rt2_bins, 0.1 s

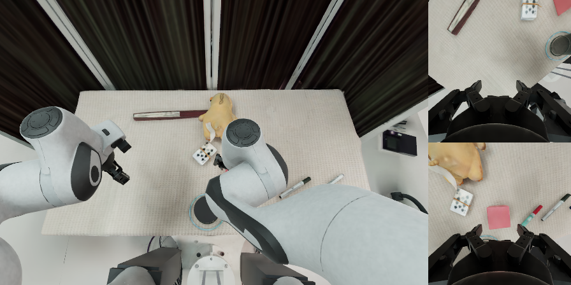R 390 -57 114, 0 -6 -100, -24 -97 6, 85. L 360 317 173, 0 0 -100, -65 -76 0, 85. Camera 207 16 848, 36 1 -93, 6 -100 2

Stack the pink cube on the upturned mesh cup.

0 129 128 125 129 128 130 0 128 128 128 128 128 128 0
